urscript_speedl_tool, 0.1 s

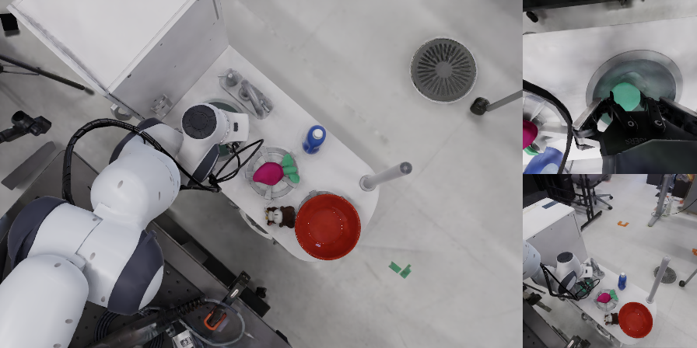R -108 1318 198, 4 100 9, -69 -3 72, 54. Camera 1289, 0 100 7, 100 0 0

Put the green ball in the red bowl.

speedl(in_tool([-0.015, 0.004, -0.128, 0.00, 0.00, 0.00]), a=5)
rq_move(216)
